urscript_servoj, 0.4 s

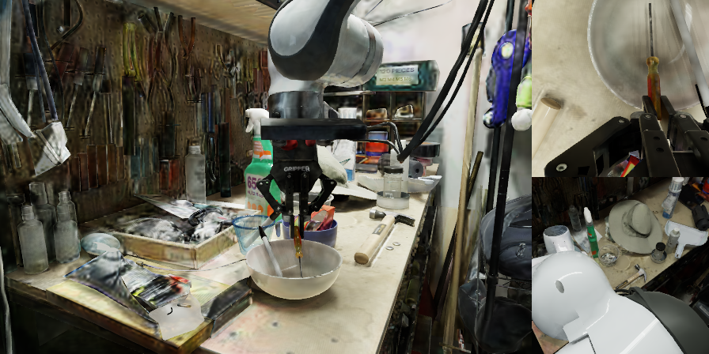R joints 19 10 -25 -126 13 133 45, 528 -39 70, -6 11 -99, 88 48 0, 11. Camera 306 488 266, 46 -87 -19, -89 -46 -2
servoj([0.3238, 0.1808, -0.4420, -2.2077, 0.2222, 2.3150, 0.7842])
rq_move(223)

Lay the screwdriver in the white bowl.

servoj([0.3205, 0.1815, -0.4399, -2.2077, 0.2226, 2.3164, 0.7829])
rq_move(246)
